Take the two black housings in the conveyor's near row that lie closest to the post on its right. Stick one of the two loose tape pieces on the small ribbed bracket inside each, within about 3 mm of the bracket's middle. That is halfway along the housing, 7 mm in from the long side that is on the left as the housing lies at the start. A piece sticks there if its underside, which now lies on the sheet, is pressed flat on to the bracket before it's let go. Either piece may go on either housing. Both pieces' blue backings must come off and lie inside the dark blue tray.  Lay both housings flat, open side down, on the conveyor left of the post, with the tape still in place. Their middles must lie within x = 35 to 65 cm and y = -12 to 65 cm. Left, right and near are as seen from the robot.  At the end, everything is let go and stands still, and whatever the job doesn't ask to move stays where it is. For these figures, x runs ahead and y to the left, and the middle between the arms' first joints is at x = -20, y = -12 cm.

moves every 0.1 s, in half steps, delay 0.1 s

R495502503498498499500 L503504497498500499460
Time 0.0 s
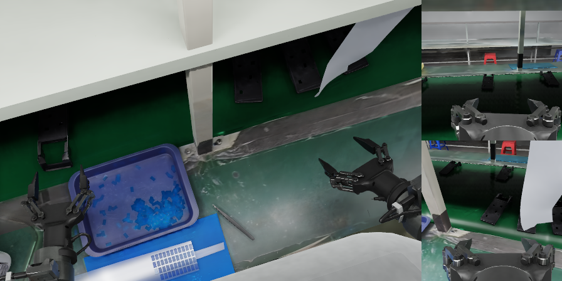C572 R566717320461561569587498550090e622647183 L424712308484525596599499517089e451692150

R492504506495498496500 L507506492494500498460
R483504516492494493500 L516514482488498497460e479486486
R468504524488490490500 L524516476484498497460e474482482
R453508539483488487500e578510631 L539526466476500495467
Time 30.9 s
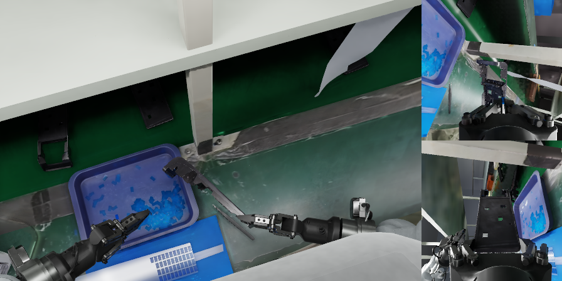C572 R508722281402508518506599488077e636643272 L473707286570538560518409537006e371630186

R416466467452508536490 L522512519
R431472472462508529490 L518512516
R443478475470506523490e469562520 L517512513
R462482481481504515490e476542518 L510510509e499518512
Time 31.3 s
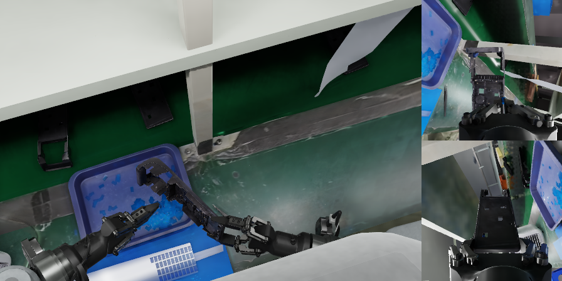C572 R497719277403497523489593465077e632654275 L477708289570538560518409537006e370633191

R472484488488502511490 L507508504e501516504
R485488496494502507490 L503504503
R491492495
R497494497
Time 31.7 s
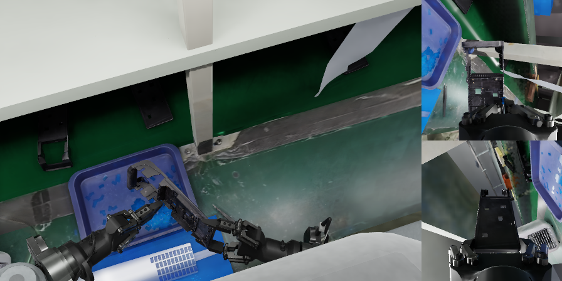C572 R494717276403494525485591460077e630659276 L478709290571538560518409538006e370635193

R497494497
R497494497
R497494497
R498494499
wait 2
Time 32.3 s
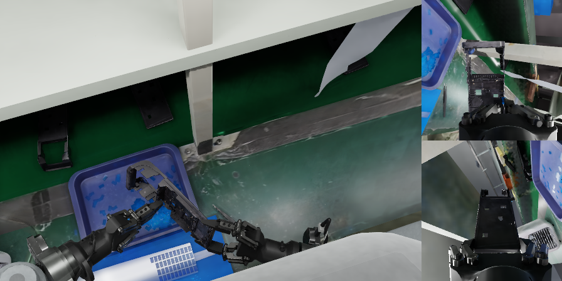C572 R493717275403494525484590460077e630659276 L478710290570539560518409538006e370636194

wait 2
L507506504500496500500
L514510510499494502500
L524512509
L526510512498498499500
L519510512
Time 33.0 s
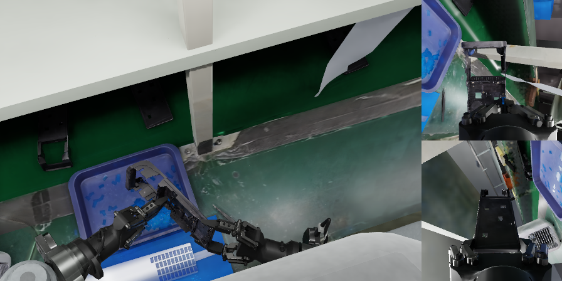C572 R493717275403494525484590460077e630659276 L481712293568539562518409539006e370638198

L516508509
L512506510
L510506509
L507504504
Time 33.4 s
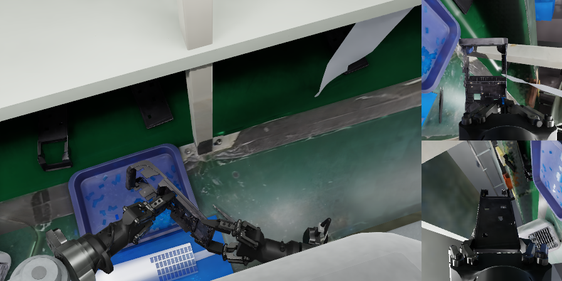C572 R494717276403494525484590460077e630659276 L484713295568540562517409539006e370641202

hold
hold
hold
L499500498498500499506
L499500498498500499506
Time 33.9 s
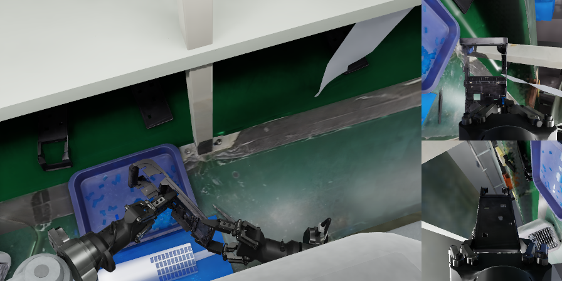C572 R494717276403494525484590460077e630659276 L484713295568540562517410539008e370641203

hold
L499500498
L495496494
L492494491
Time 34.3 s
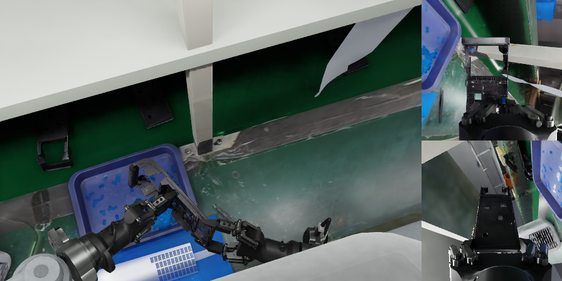C572 R493716275403493524484590460077e630659276 L483713294568540562517410540012e370641202

L493496494
hold
hold
hold
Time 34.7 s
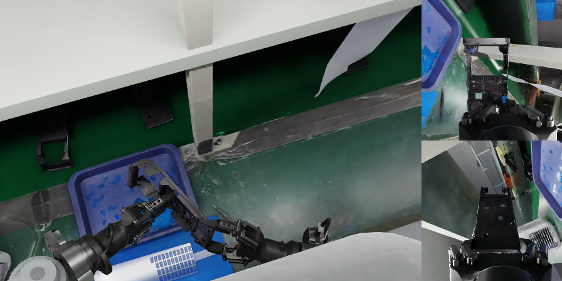C572 R493716275403494524484590460077e630659276 L483713294568540562517410540012e370640201

L500496500
L501496502
L503500503
L507502506
L505502506
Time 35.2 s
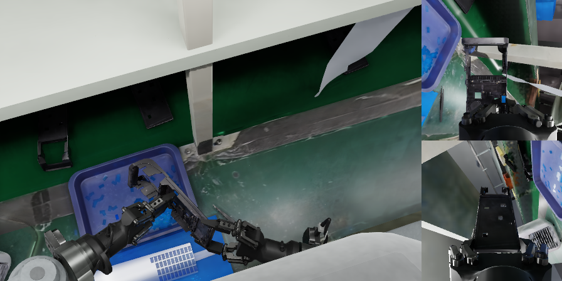C572 R493716275403494524484590460077e630659276 L484712294568540562517410539012e370640201

L501502504
L499502504
hold
hold
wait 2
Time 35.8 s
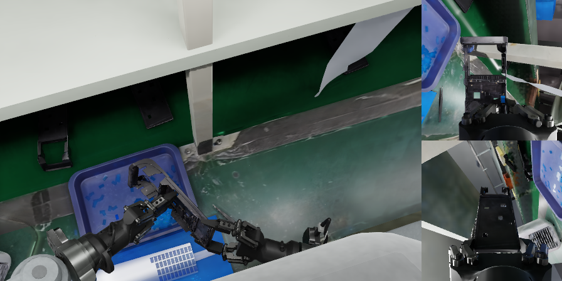C572 R493716275403494524484590460077e630659276 L484713295568540562517410539012e370640202

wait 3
L497498497
L493496494
L493496494
L499496498
hold
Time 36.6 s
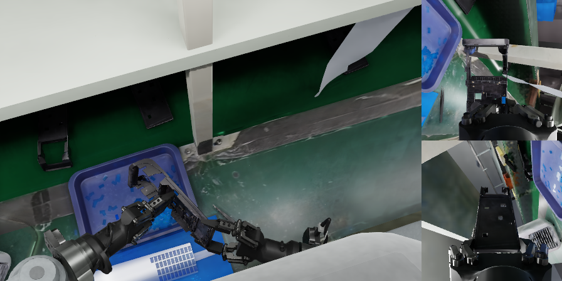C572 R493716275403494524484590460077e630659276 L483712294568540562517410540012e370640201

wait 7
L504504501
L507506504
L507506504
L502506501
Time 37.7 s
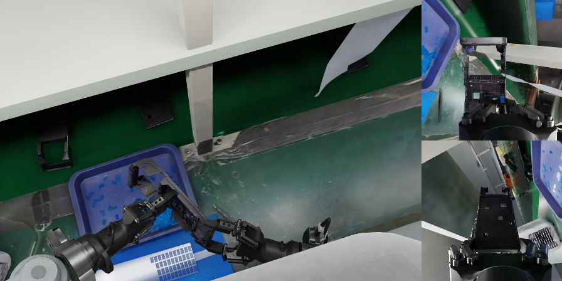C572 R493716275403494524484590460077e630659276 L484712295568540562517410539012e370640202

L498506499
L498506499
L500506500
L500504500
hold
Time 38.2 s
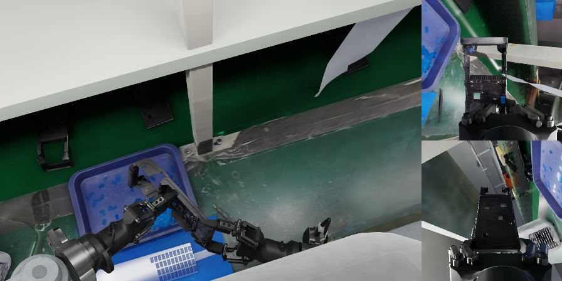C572 R493716275403494524484590460077e630659276 L484713295568540562517410539012e370641202

hold
hold
L500502500500500500495
L500502500500500500495
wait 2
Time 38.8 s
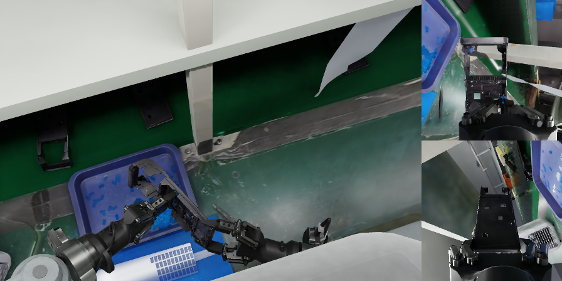C572 R493717275403494524484590460077e630659276 L484713295568540562517410539006e370640202

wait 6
L498498499
L497498497500500500508
L493494494
L491492489
L484488483
L479480479
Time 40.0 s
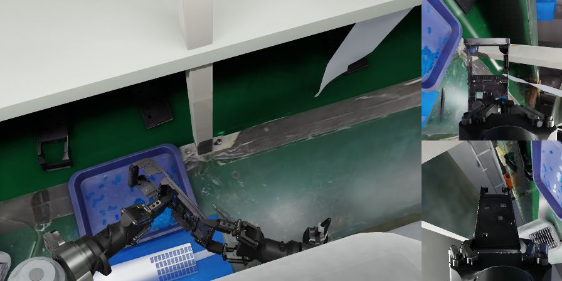C572 R493716276403493525484590460077e630659276 L482712292568540561517410540006e370639199

L482480484
L487484488
L495488494
L498492499
